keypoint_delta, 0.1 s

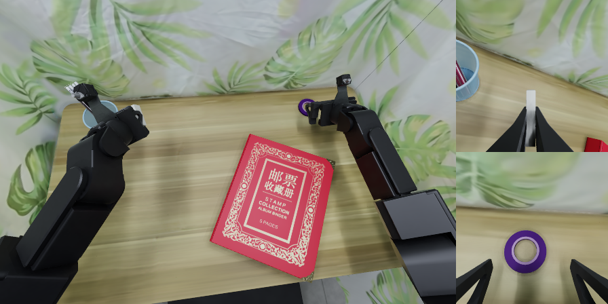R 329 561 376, -12 68 72, 98 -1 17, 89. L -198 450 258, 7 61 79, 87 -42 25, 9. Camera 620, 5 93 35, 100 -5 0

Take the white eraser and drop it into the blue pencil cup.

R496498501493500499502500503 L492505505460494507473483509
